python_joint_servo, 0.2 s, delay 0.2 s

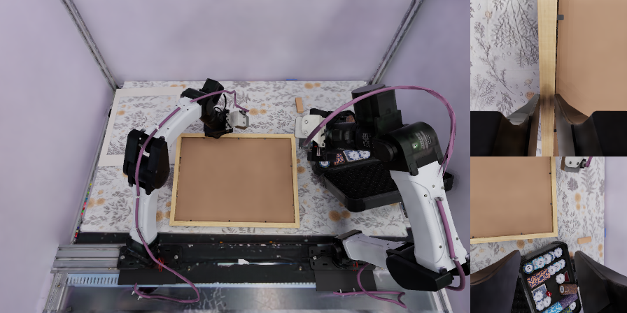R joints 22 68 101 -77 -28 -65, 215 -158 375, 42 67 -61, 85 -5 52, 60. L joints -25 122 106 -56 17 65, 422 93 96, 15 -38 -91, -99 2 -17, 16. Camera -176 8 954, 50 2 -86, 1 -100 -2
right.servo_j([0.380, 1.189, 1.771, -1.352, -0.487, -1.132])
right.gripper.move(0.060)
left.servo_j([-0.437, 2.126, 1.842, -0.983, 0.290, 1.140])
left.gripper.move(0.016)

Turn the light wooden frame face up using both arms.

right.gripper.move(0.059)
left.servo_j([-0.435, 2.102, 1.864, -0.950, 0.299, 1.168])
left.gripper.move(0.000)
